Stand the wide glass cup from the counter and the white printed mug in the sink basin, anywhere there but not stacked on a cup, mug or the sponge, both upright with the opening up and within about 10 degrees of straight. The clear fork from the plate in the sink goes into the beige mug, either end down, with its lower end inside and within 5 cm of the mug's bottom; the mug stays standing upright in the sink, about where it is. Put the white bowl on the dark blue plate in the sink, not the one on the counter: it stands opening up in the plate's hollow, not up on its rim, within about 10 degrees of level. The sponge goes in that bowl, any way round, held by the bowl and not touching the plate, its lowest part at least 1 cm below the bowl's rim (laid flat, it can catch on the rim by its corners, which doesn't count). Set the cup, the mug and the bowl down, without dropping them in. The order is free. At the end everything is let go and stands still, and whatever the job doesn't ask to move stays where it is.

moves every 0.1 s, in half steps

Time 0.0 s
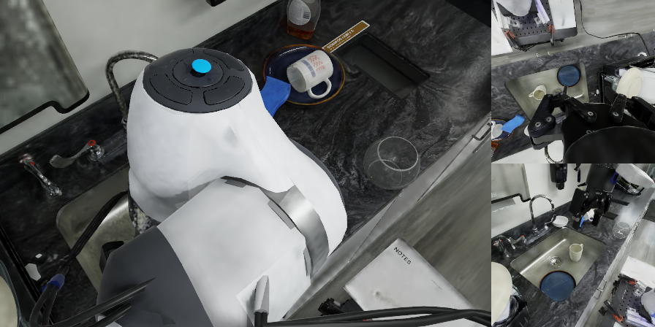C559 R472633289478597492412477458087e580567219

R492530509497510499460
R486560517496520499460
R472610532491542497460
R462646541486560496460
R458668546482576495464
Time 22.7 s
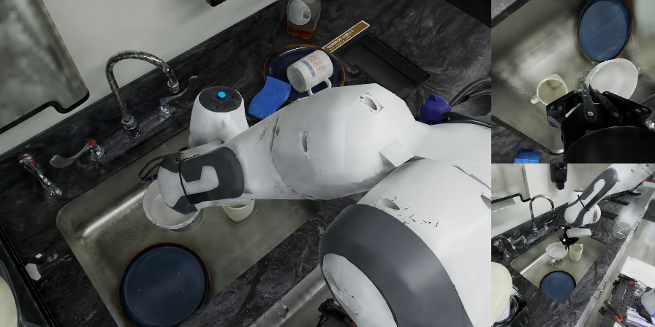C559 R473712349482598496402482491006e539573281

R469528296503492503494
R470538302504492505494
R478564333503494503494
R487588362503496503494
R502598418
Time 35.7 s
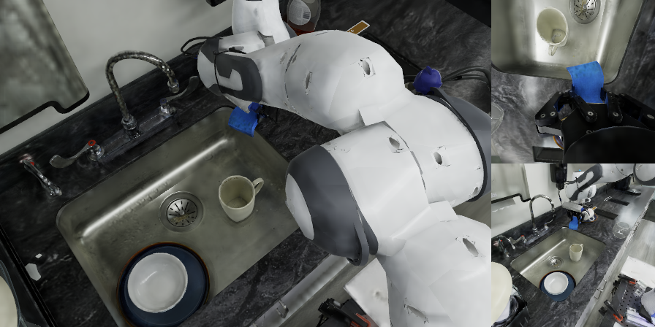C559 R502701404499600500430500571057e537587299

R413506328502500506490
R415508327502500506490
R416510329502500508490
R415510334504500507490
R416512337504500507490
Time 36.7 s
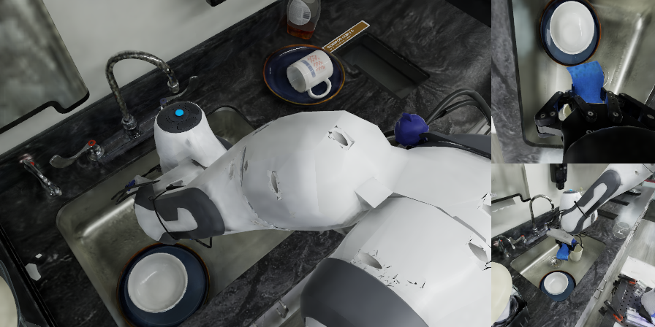C559 R468709341494600499429496570057e533571273

R410532356502502508490
R409540361502502508490
R420566384502502506490
R432590408502502506490
R452608452
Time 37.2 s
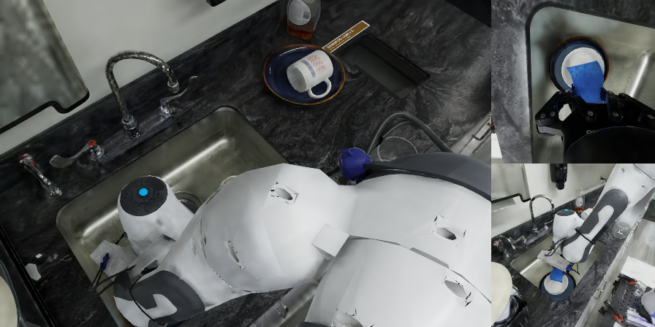C559 R455719314491600500429494570057e527572269

R469618487
R476602510
R476584518
R472552519
R470530520
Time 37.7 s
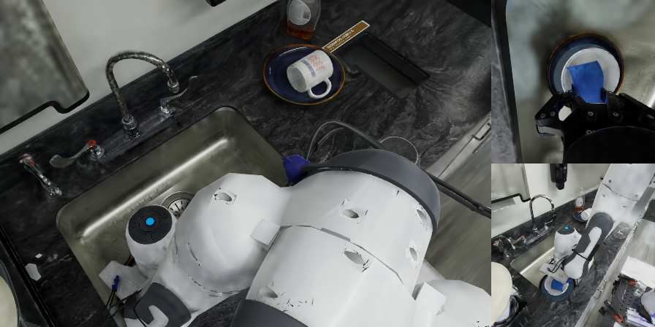C559 R455734312492600500429494570057e518579274

R472516519
R474510516
R476508516501502504518
R476506516501502504518
R479506515501502502518
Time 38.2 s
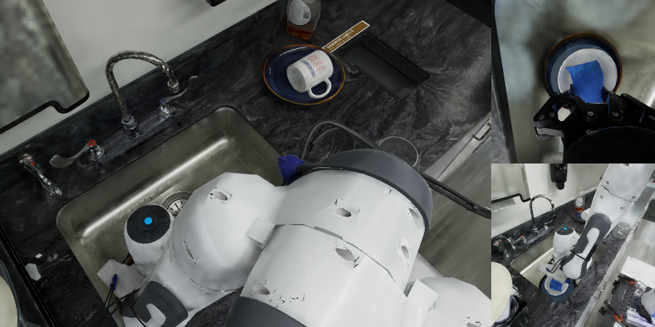C559 R453735313491600501429493570067e517580275

R485506511501502502512
R490506507
R491504505
R493504504
R493504504
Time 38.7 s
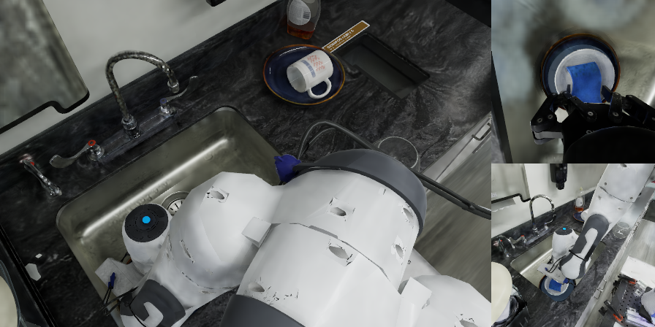C559 R452735314490600501430492571075e516581275

R497502503
hold
hold
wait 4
R503468497
R506436498
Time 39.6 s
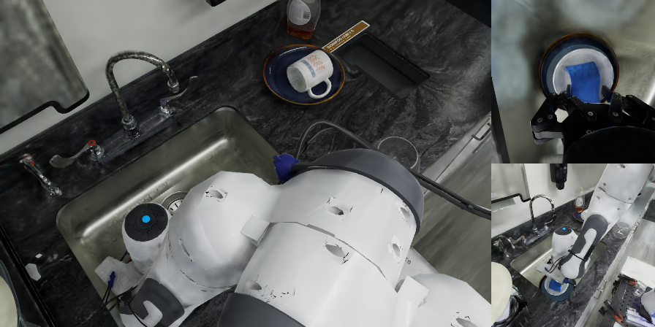C559 R451735315490599501430492571075e518580275

R538398509
R576370516503500501500
R628366528504500501500
R665376533505500503500
R688390534507500502460
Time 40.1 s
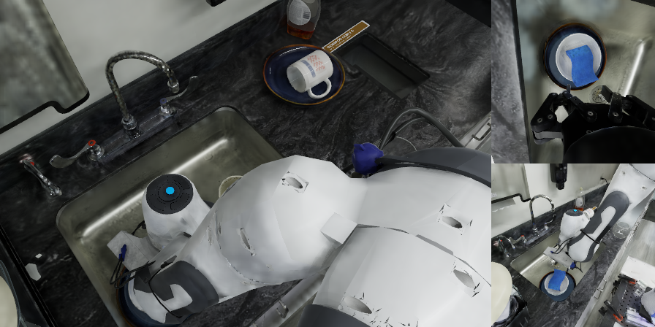C559 R463717324486599506432486572074e532570269

R694402532508500504460
R691410529508500506464
R684414527509500508473
R680416528511500509482
R676418529512500511491
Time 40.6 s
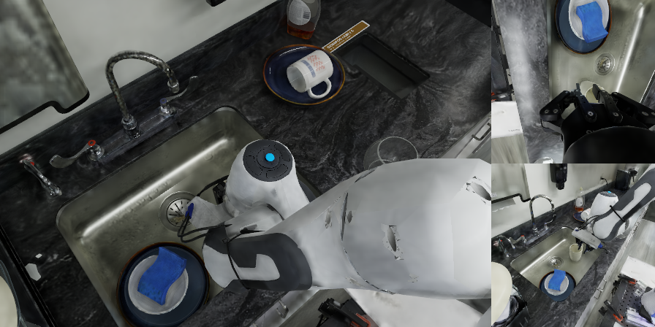C559 R497702337484598515435478573036e553562256

R672422529512500513500
R668424530512498513500
R664428529513498515500
R660432530511498515500
R656436531511498515500
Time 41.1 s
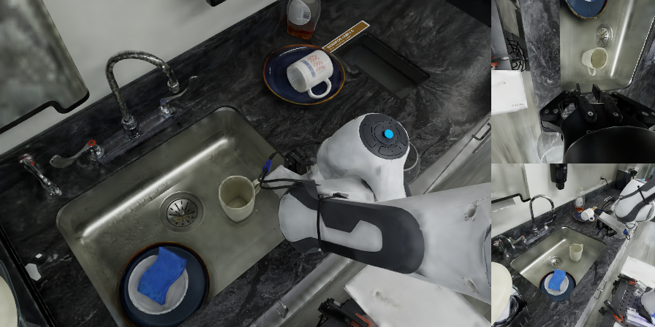C559 R530689350479594526439466572036e569561244

R653440535511498515500
R648444538509496516500
R644444546509496516500
R643448556509496514500
R643452563509496514500
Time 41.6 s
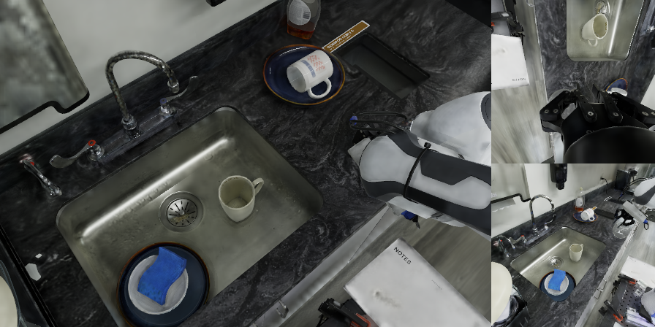C559 R563679361475590536444456570036e579563238

R634466570506494513500
R626482576506494513500
R577518573503494510500
R531550568499492504500
R498550547498492501500
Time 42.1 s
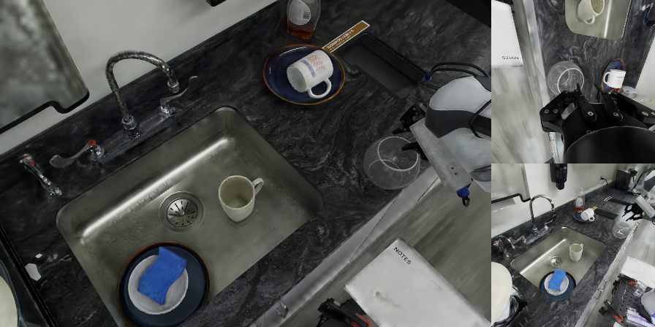C559 R583678372468586541448448568036e582564246

R489536531495492497500
R493518517497494497500e465496542
R497506509
R497502503
R492502500501494504500
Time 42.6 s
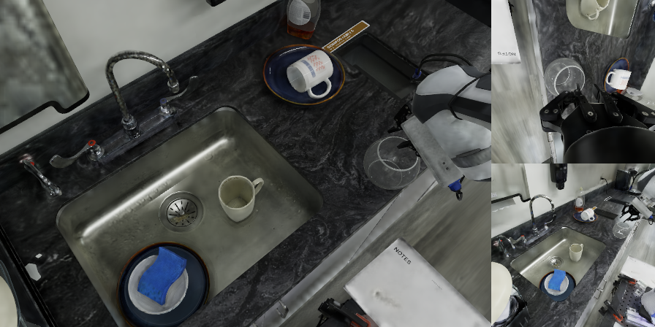C559 R583681375470587540446451568036e577563254

R491502499499494504500
R493502498
R496500499
hold
hold
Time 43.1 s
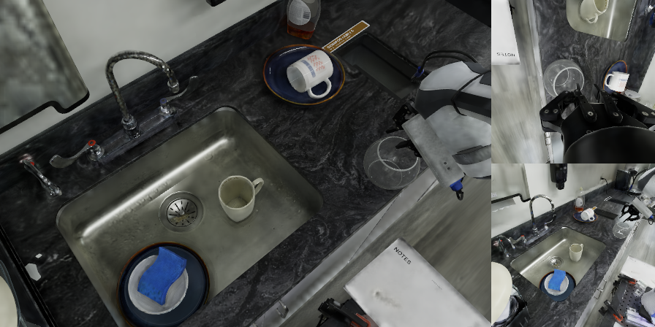C559 R582681375468587539445450567036e577563255

hold
hold
hold
R493518504
R485536511
R481552519
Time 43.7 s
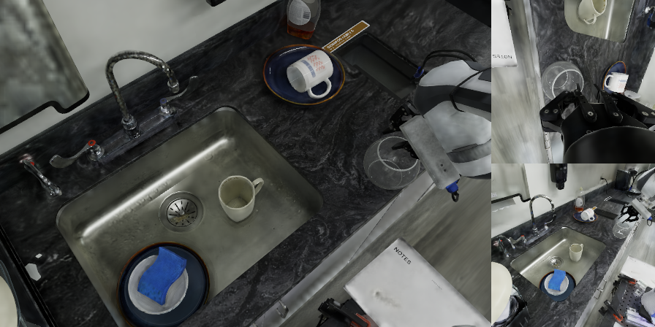C559 R579684376465585539447448567036e574563258

R482564524
R489560526497500490500
R501556525496500487500
R509544516495500485500
R512532505495502489500
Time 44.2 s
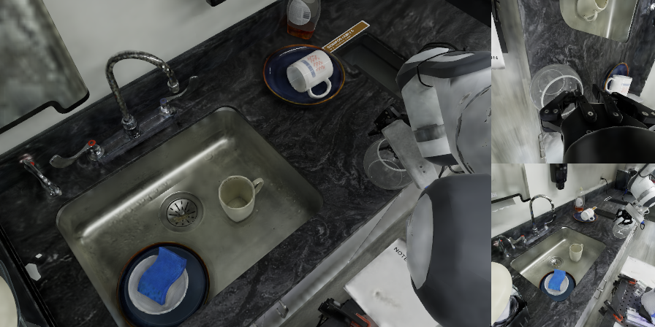C559 R575691380466585540446448566036e555565271

R514522498496502493500
R513514494
R510510493
R508508491
R508506491498502501464
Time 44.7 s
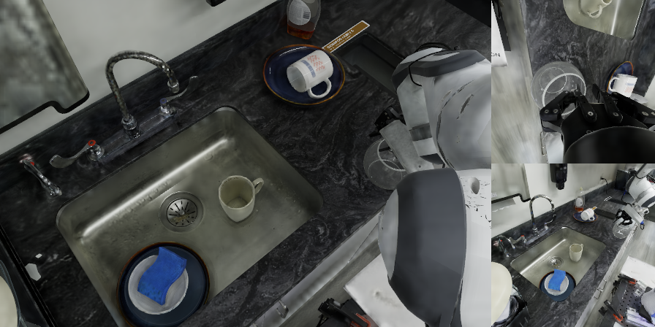C559 R577693381469586539445450567034e551566273

R504504492498500501464
R500502492498500501467
R498502492498500501476
R498502492498500501485
R498502492498500501495
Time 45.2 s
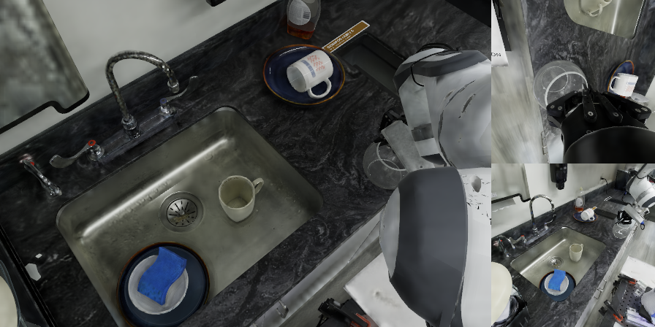C559 R577693380469586539445450567005e552566273

R495486491498500501495
R495472489498500501495
R493450490
R489432493
R480442498507504508495
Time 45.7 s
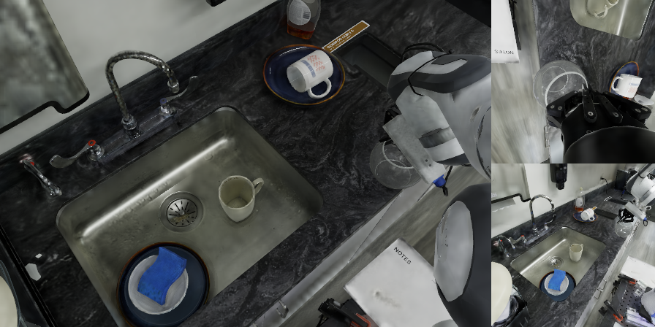C559 R579688378473590534441457569005e561564267

R475456501511504515495
R478472503510504514495
R486486502507504508495
R490492503505504503495
R495496504
